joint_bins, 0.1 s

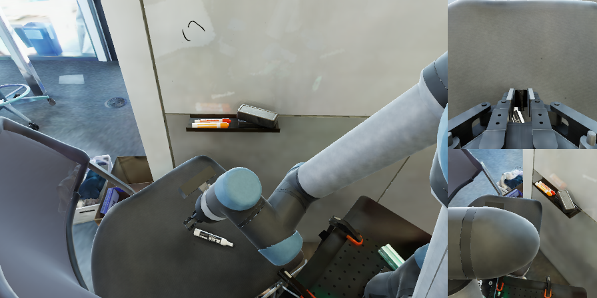R joints -168 -74 137 -183 -94 6, 465 215 38, 49 3 -87, 8 -100 1, 17. Camera 129 414 648, 55 -48 -68, -65 -76 0

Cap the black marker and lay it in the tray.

127 127 129 128 129 125 1
